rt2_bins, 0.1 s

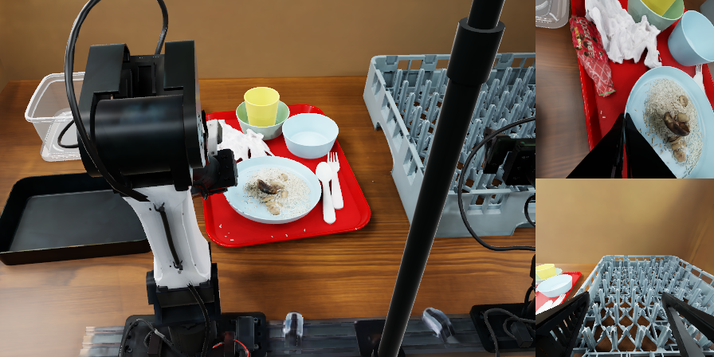R 245 -263 189, 100 -2 -4, -2 -100 0, 95. L 308 220 46, 58 -28 -77, -7 -95 30, 4. Camera -335 164 626, 75 -3 -67, -4 -100 0

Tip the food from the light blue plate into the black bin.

0 128 128 128 128 128 128 0 125 128 130 128 130 128 255
